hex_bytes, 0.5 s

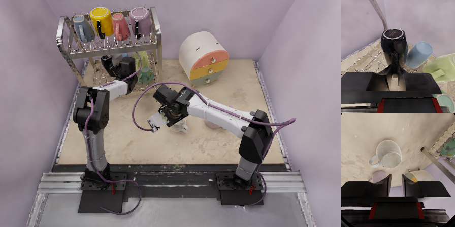R 36 706 401, -12 94 31, -54 -32 78, 33. L -296 725 676, -65 23 72, 73 -7 68, 14. Camera 858, 0 87 49, 100 -1 0

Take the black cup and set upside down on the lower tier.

7878478CC84F8C68A99F580D8A69618107EA86AFFF
